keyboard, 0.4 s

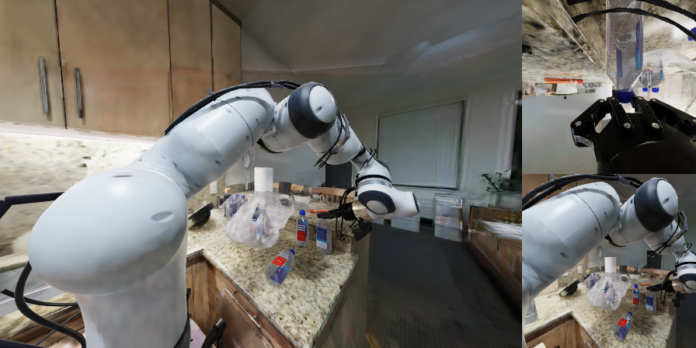R 302 249 716, -55 37 75, -81 -2 -58, 31. Camera 422, 0 6 100, 100 1 0

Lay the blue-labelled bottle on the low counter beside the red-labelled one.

> a22 f11 s36 k23 e16 l3 x1
